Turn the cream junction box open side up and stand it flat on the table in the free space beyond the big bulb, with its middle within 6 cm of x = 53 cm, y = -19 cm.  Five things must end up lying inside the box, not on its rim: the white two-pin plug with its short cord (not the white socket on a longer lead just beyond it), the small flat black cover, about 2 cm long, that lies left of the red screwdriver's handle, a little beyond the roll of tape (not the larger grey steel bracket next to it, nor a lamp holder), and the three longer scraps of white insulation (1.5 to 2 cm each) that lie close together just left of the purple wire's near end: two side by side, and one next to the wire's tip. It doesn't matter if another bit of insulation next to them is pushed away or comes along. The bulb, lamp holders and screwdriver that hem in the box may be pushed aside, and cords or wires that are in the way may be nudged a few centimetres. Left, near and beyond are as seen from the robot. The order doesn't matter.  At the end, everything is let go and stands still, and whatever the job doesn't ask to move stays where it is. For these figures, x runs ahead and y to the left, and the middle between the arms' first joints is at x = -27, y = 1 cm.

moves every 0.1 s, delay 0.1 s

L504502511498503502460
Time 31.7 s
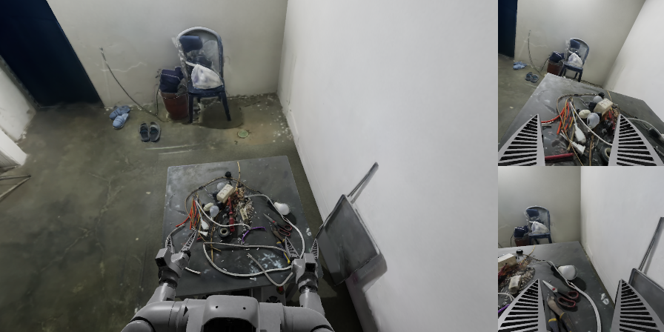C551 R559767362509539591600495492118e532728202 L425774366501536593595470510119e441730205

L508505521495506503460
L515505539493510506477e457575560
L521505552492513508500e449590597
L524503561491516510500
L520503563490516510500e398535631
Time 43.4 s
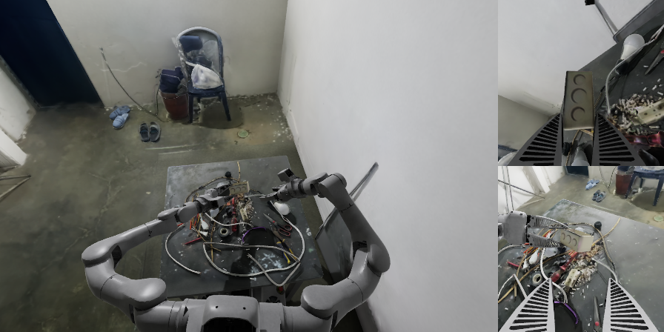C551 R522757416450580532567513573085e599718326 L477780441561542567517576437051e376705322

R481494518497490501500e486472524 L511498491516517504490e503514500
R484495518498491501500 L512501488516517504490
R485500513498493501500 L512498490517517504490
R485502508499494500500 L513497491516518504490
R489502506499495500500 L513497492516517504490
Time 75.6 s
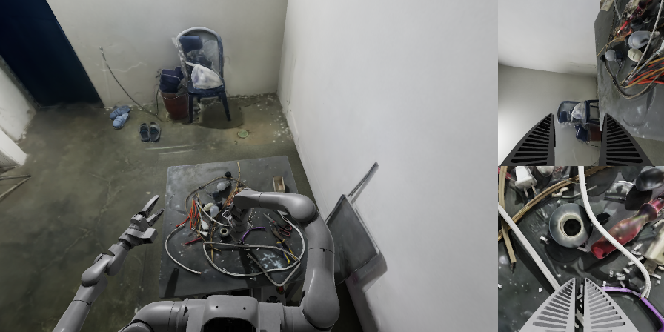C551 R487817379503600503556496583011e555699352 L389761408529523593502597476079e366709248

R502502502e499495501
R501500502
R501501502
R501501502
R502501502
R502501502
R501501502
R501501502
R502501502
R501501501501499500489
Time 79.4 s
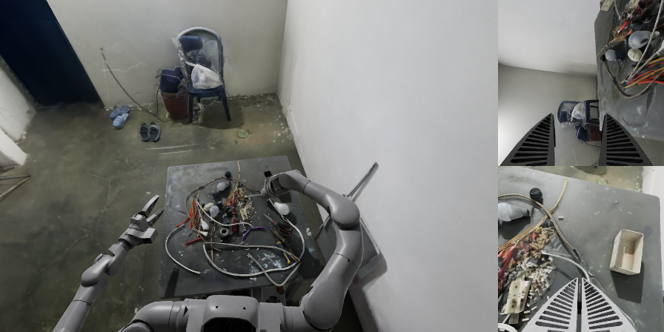C551 R525791438496592539592489536002e584694343 L389761408529523593502597476079e366709248

R523498541507510505498
R522498541507510505498
R522499541506511505498
R521500541506510504498
R517509534505507503498e487522503
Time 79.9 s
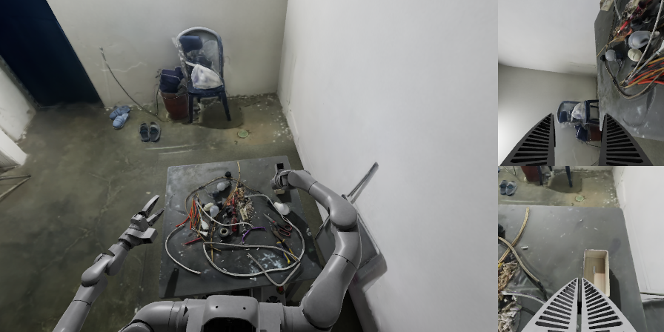C551 R539791458499586550598492516002e584700343 L389761408529523593502597476079e366709248

R513517528503504503498e483525503
R509526516
R505524510
R499514504
R499507499
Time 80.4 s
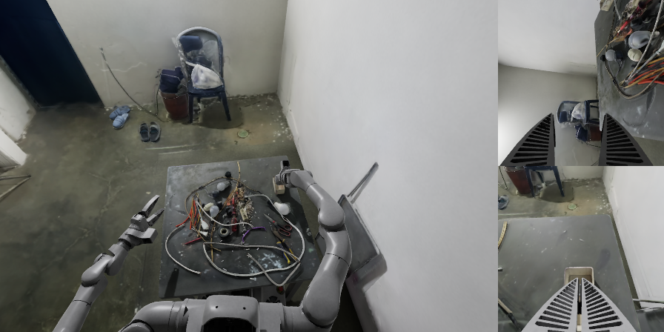C551 R545798469499584554599495510002e576708345 L389761408529523593502597476079e366709248

R499503498
R499502499
R499502499
R499502498
R500502498
hold
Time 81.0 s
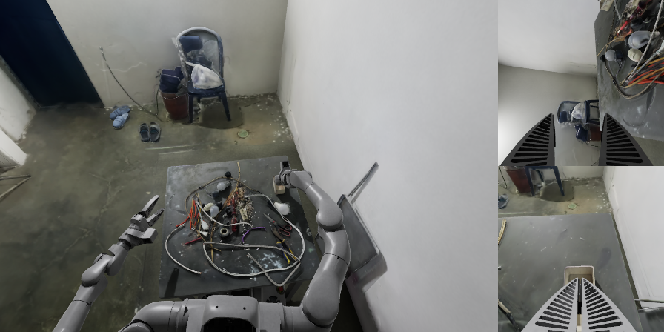C551 R545799469499584554599495511002e575709345 L389761408529523593502597476079e366709248

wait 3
R499508500
R499515501
R499518502
R499516503501499499498
R499509502
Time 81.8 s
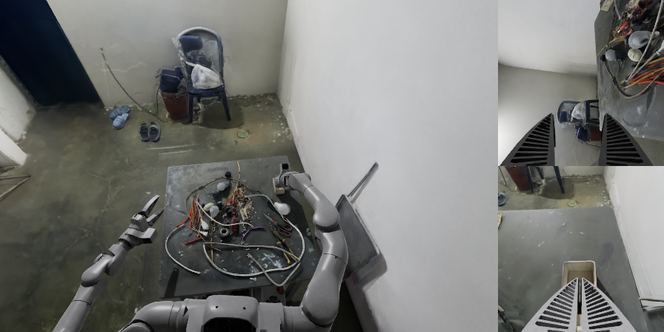C551 R545805469499585553599494511002e573712345 L389761408529523593502597476079e366709248

R499502502
R500499503501501500514
R500499503501501500509
R500499502501500500506
R499498502
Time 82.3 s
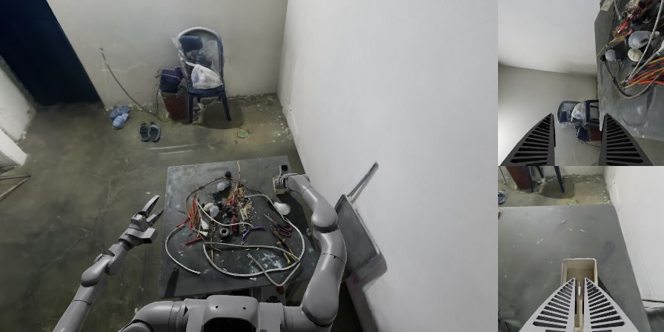C551 R545807469499584554599494512010e572713345 L389761408529523593502597476079e366709248

hold
hold
hold
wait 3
R501488495
R502476489
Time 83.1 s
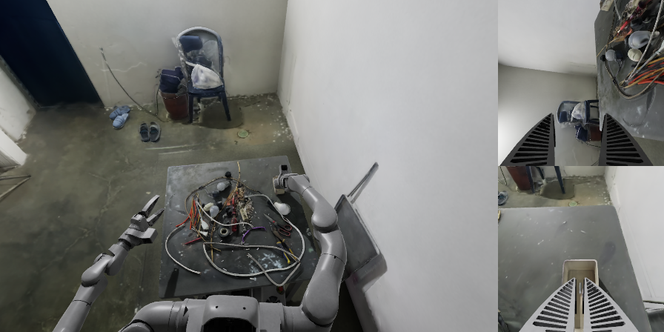C551 R545806469499584554599493512010e574712344 L389761408529523593502597476079e366709248

R496464476498501501500
R490458465497501501500
R479471454494500501500
R471486448491500500500
R465495446490499499500e502503498
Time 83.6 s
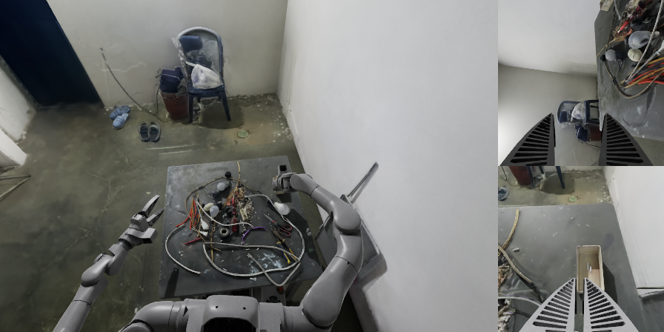C551 R538793449501589546599494511010e587704340 L389761408529523593502597476079e366709248

R462496446490499500500e498505500
R464505441488500500500
R463502443489500499500
R460497447490499499500
R460496448490499500500
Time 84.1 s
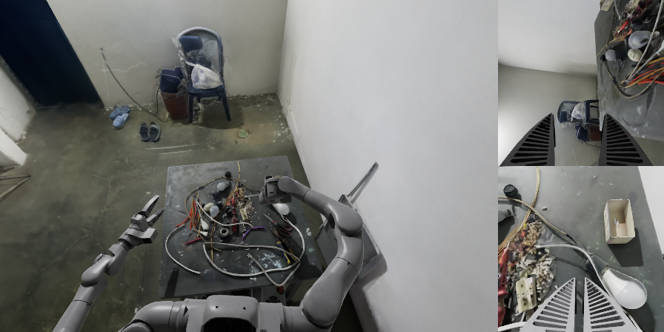C551 R522793424503595530599494511010e586703341 L389761408529523593502597476079e366709248

R460496449491500500500e487466511
R462495450492500499500e483459513
R459489454493499500500
R460494451491499500500
R467510453490500499500e472485511
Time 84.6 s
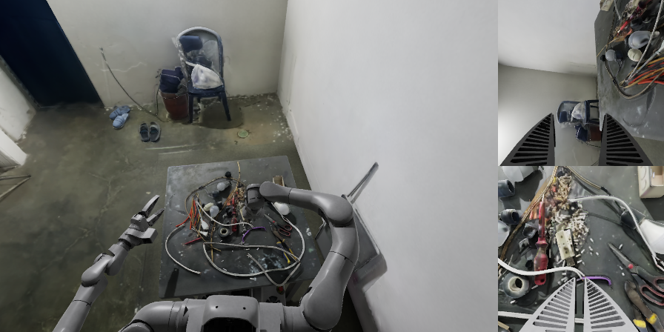C551 R503793397503599512599496511010e578691346 L389761408529523593502597476079e366709248

R470519459491499498500e471496510
R476518471494499499500
R484518479495500500500
R492512488497501500500
R496505495e495497501
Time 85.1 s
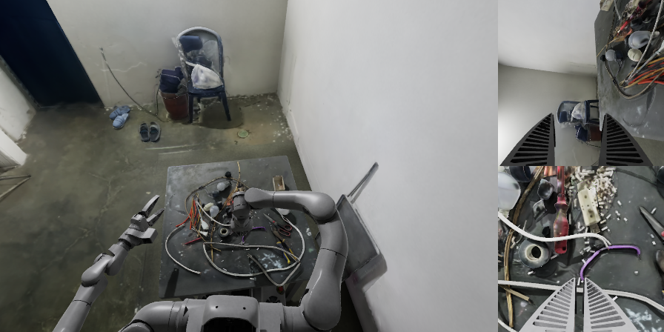C551 R492801382505600500599495512010e569690350 L389761408529523593502597476079e366709248

R498501497e497494501
R497498500
R497499499
R497499499
R497499499
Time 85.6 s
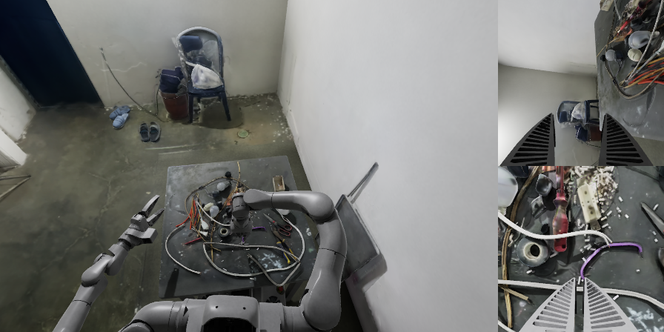C551 R492802381505600500599495512010e567690350 L389761408529523593502597476079e366709248

hold
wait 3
R495510503
R490520505
R492523503
R496522501
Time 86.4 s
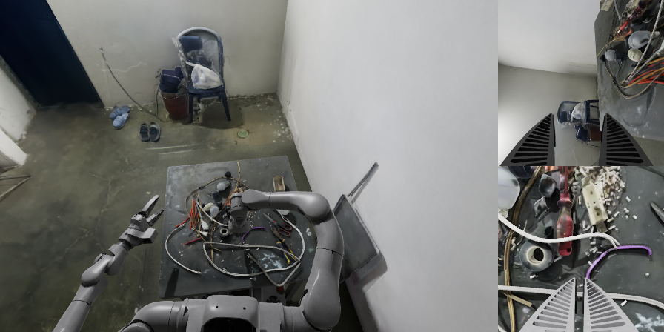C551 R488806383504600500599496511010e565693351 L389761408529523593502597476079e366709248

R500519499
R502517498
R503517499
R503517500
R509511500e502500500
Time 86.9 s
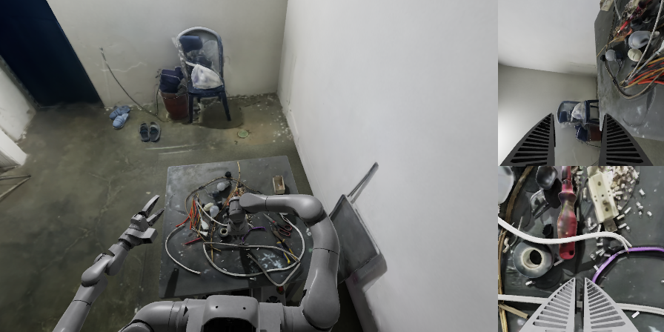C551 R487814383504600499599496511010e562697351 L389761408529523593502597476079e366709248

R514506501e507495499
R515501503
R516501502
R508500500
R500499499
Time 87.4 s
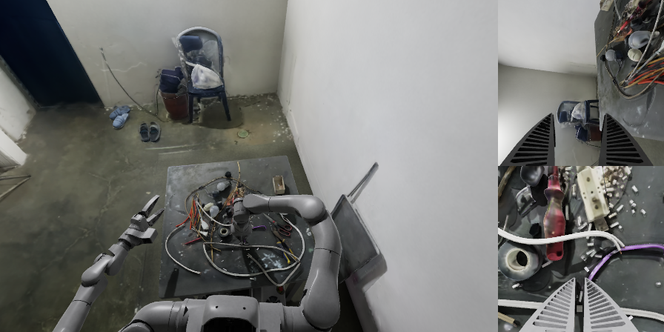C551 R491816383504600499599496511010e564697350 L389761408529523593502597476079e366709248

hold
hold
hold
hold
hold
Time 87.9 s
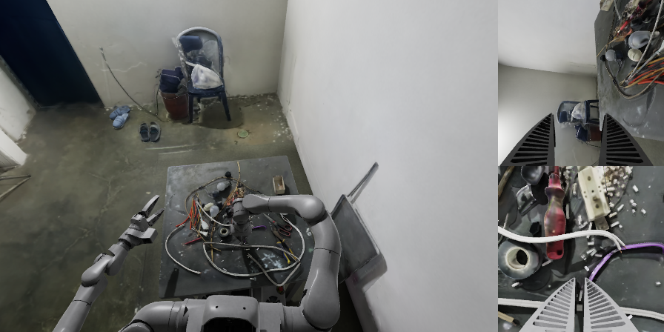C551 R491816383505600499599496512010e564697351 L389761408529523593502597476079e366709248

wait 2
R500500500500499500500
R501501500
R501502500
R501503500
R501503497
R502502495
R502502496
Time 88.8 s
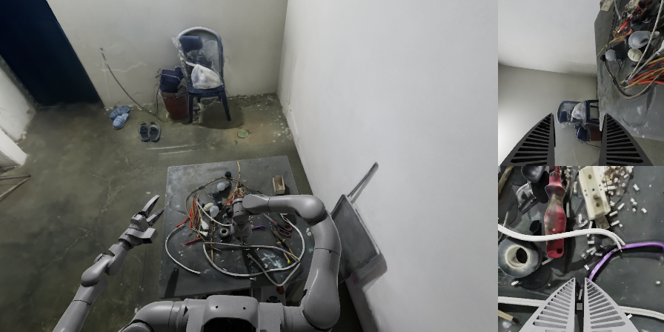C551 R491816382505600499599495512010e564697351 L389761408529523593502597476079e366709248

R503502497
R503502497
R504502498
R504502498
R504503498
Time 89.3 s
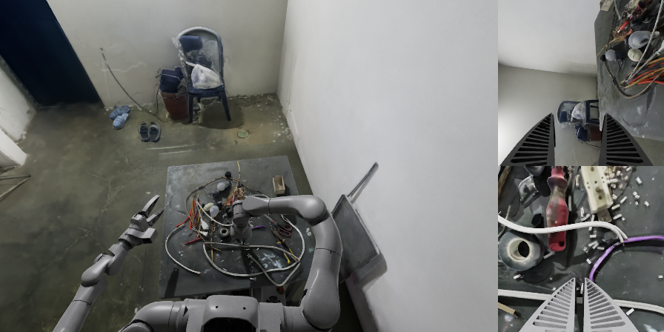C551 R491816379504600499599496513010e565697350 L389761408529523593502597476079e366709248

R505503500
R505504501
R504504501
R504504501e499496500
R504504501e499496500
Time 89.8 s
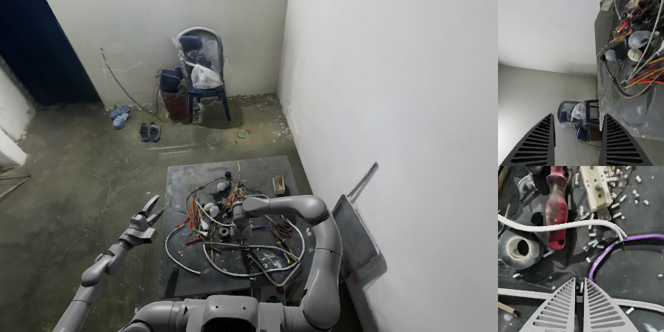C551 R491816379504600499599496513010e565696350 L389761408529523593502597476079e366709248

R503502501
R503503501
R503503501
R503502501
R503502500
R503503500
R503503500
R502500500
R501498501
R501499503
R502500505
R502500503
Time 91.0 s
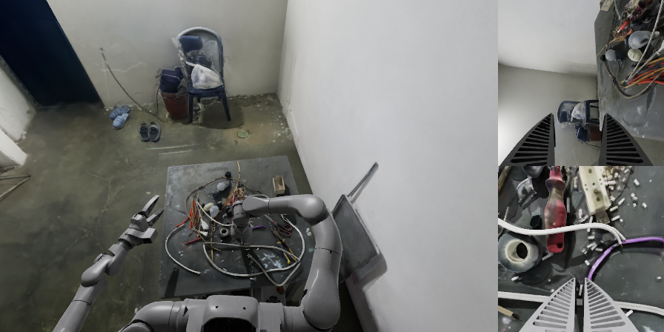C551 R491816381505600500599495512010e565695351 L389761408529523593502597476079e366709248

R500501501
R499501501
R499502499
R499503497
R499502496
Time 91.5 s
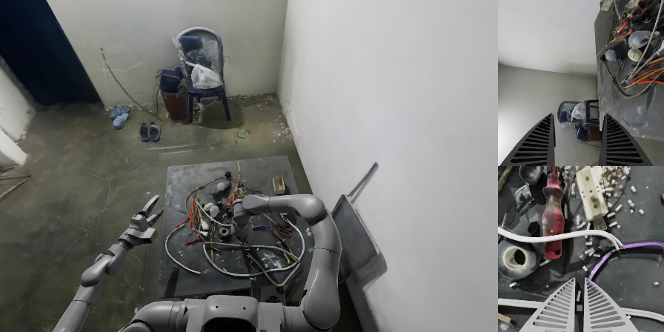C551 R492816383505600500599495512010e564695351 L389761408529523593502597476079e366709248

R500502497
R500502497
R500502497
R500501497
R500501497
R500501498
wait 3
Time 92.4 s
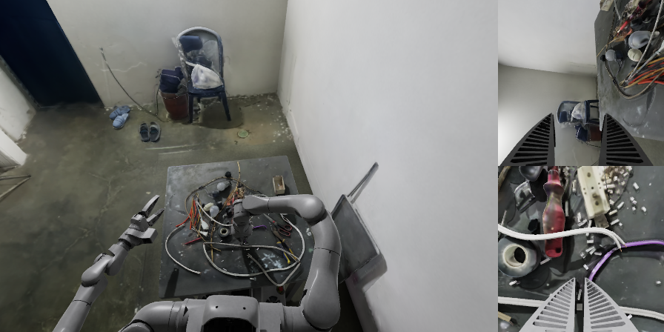C551 R492817382505600500599495512010e564696351 L389761408529523593502597476079e366709248

hold
R500501500
R500502500
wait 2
R501500499
R501500497
R501500496
R501500495
R502500495
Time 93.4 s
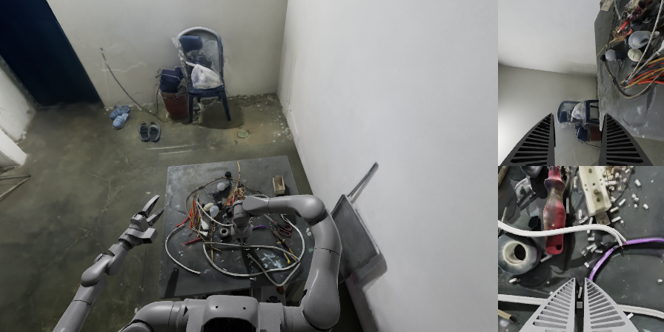C551 R491817381504600500599496513010e564696351 L389761408529523593502597476079e366709248

R502500495
R502500497
R502501499
hold
hold
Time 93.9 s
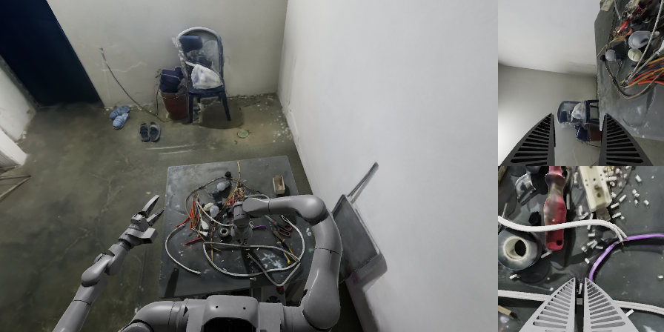C551 R491817379504600500599496513010e565696350 L389761408529523593502597476079e366709248

hold
hold
hold
hold
hold
hold
R502500500500500500489
R502500500500500500489
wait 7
R500485500
R500471501
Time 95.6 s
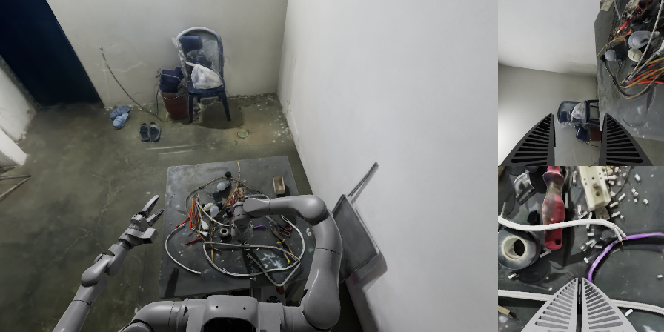C551 R492816379505600499599496513003e566695350 L389761408529523593502597476079e366709248

R503460510502500500497
R506455519504500501497
R511458529506500502497
R515464535508500502497
R518473541509500502497
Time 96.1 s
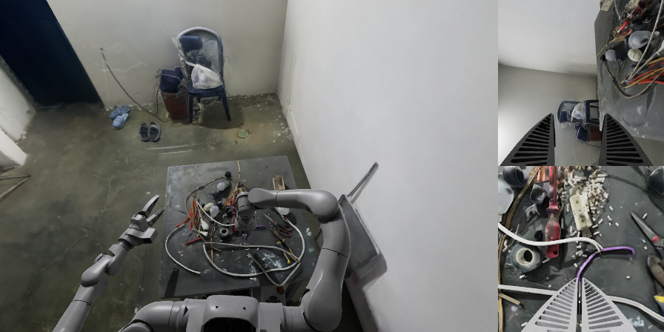C551 R497799386505600505599495513003e572685349 L389761408529523593502597476079e366709248

R520480543509500502497
R523489545508500501497
R524494546508501501497
R524497545508501501497
R524498544508500501497
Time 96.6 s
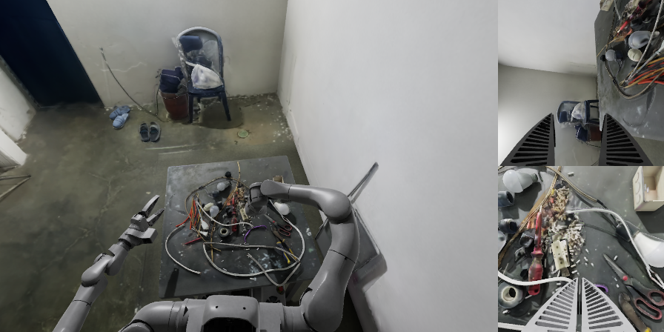C551 R509792408503598521599495513003e579681346 L389761408529523593502597476079e366709248

R524498544507500502497
R525499543507501502497
R526500544508501501497
R525500543507500501497
R525500543507500501497
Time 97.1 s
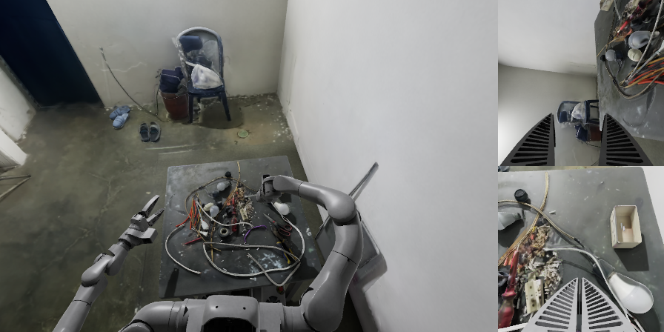C551 R523791432500593536599495514003e583684344 L389761408529523593502597476079e366709248

R525500543507501501497
R525501543507501501497
R525501544508500501497e501520500
R524501543508500501497e500522500
R524503541507501502497
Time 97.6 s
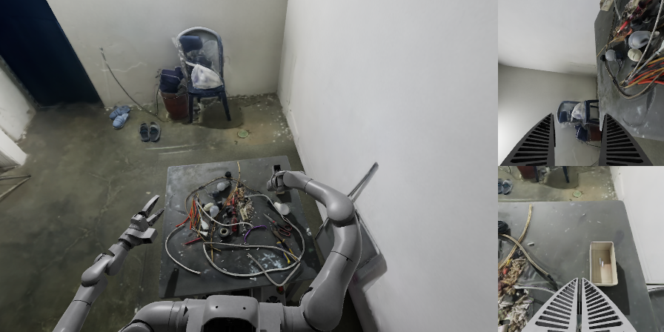C551 R535790452499588548599493513003e583690344 L389761408529523593502597476079e366709248

R521509537505501502497
R515515534504501501497
R510521523
R506525514
R502516506
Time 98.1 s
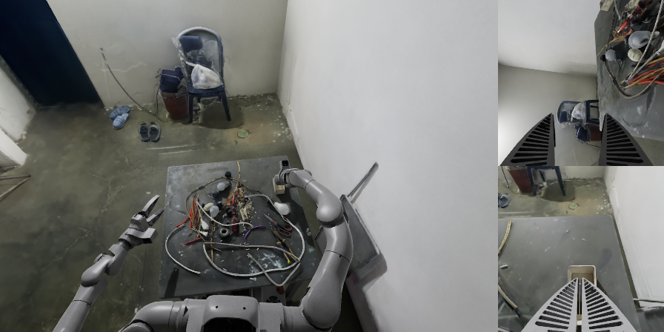C551 R545798469498584554599494512003e578699346 L389761408529523593502597476079e366709248

R500507501
hold
hold
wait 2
R500508501500499500497
R500515502
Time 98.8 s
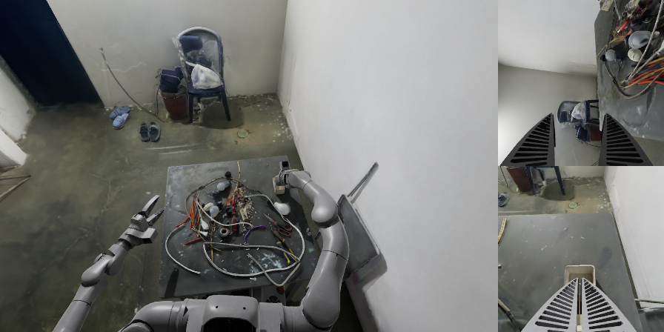C551 R545800469498584554599494512003e575702346 L389761408529523593502597476079e366709248

R500519501500499500497
R499518501
R500510502
R499503502
R500499503501499501514
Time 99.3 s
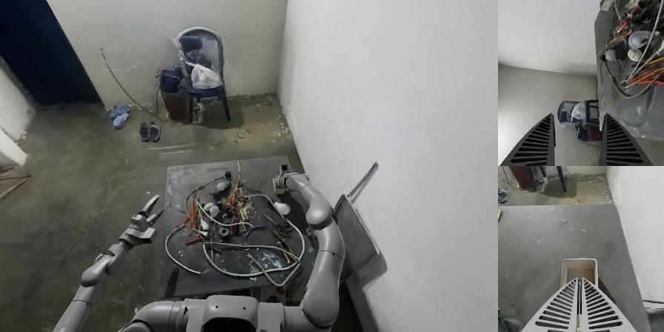C551 R545807469498585553599494513003e572707346 L389761408529523593502597476079e366709248

R500498503501499501507
R501498503501500500505
R501498503
R501499502
hold
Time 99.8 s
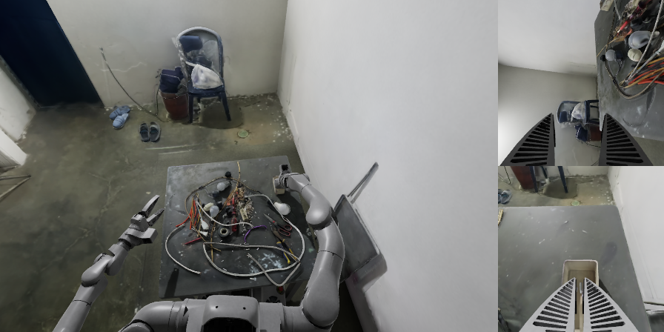C551 R545807470497584554599495514010e574706346 L389761408529523593502597476079e366709248

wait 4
R501489494
R502477488
R496463480500500500513
R488456471499500500513
R470467465496499500508
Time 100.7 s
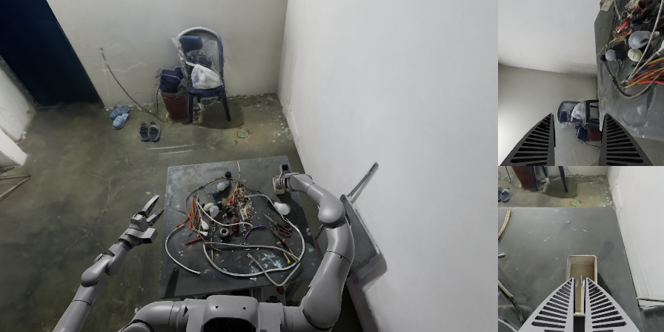C551 R544799462498585553599493515018e580699345 L389761408529523593502597476079e366709248

R456481464493498500500e501490500
R447492460492496499500e492499505
R449502456491496499500
R447503455491496499500
R445499458492496499500
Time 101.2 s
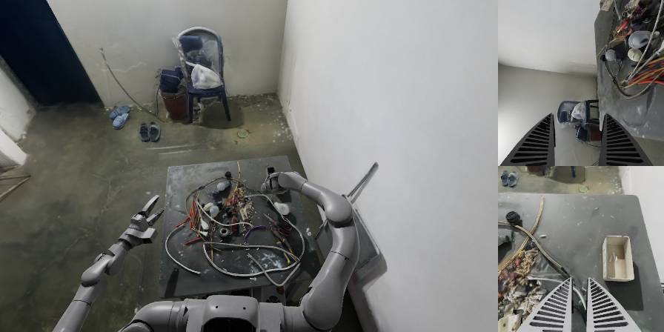C551 R521793442498591541598493519022e579693346 L389761408529523593502597476079e366709248

R445497458492495498500
R445496458492495498500
R445496458492495499500e471502509
R446497458493496499500e469501508
R448503456492496498500
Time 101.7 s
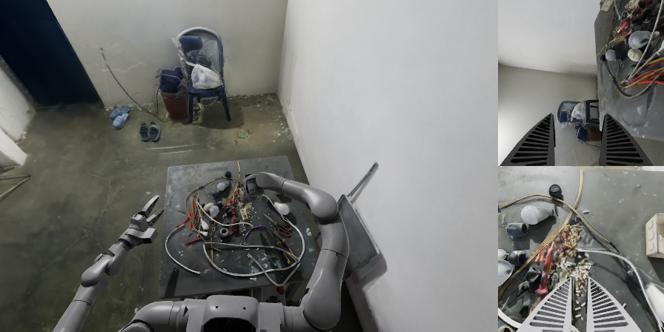C551 R497792425499596529597494525022e568692350 L389761408529523593502597476079e366709248

R446502459492496498500
R450510463492496499500
R456520464492496499500
R468520472494497499500e468508499
R476516480496497499500e476505499
